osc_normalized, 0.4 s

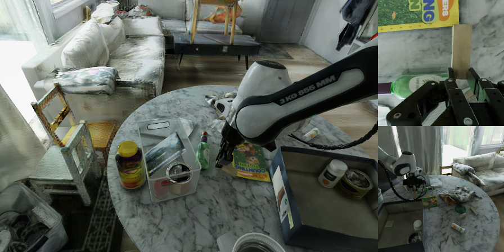R 652 81 73, 11 15 -98, -68 73 3, 25. Camera 369 461 587, 60 -50 -63, -60 -80 6

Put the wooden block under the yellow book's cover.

[0.057, -0.002, -0.012, 0.008, -0.041, 0.087, 0.99]
